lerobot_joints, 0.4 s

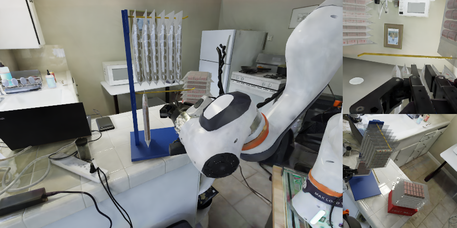R joints -3 3 48 -130 -90 89 129, 542 161 246, 70 -71 -2, 71 70 -3, 16. Camera 264 652 466, 46 -78 -42, -86 -51 0
{"j1.pos": -3.0, "j2.pos": 2.5, "j3.pos": 48.2, "j4.pos": -129.8, "j5.pos": -90.3, "j6.pos": 88.7, "j7.pos": 129.0, "grip.pos": 18}

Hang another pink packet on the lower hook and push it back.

{"j1.pos": -1.5, "j2.pos": -13.6, "j3.pos": 48.0, "j4.pos": -141.6, "j5.pos": -82.9, "j6.pos": 97.1, "j7.pos": 116.3, "grip.pos": 19}
